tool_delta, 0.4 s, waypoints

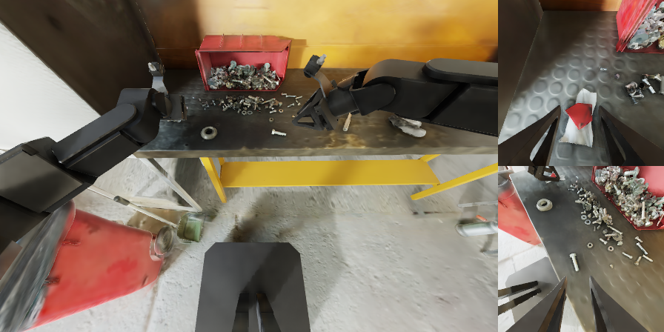R 131 291 314, -58 75 34, 50 0 87, 33. L -239 354 417, -2 72 70, 100 0 2, 57. Base. Camera 371, 0 87 50, 100 0 0

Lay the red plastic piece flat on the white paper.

R499500501500499500501 L511497469499501501501 B500500500
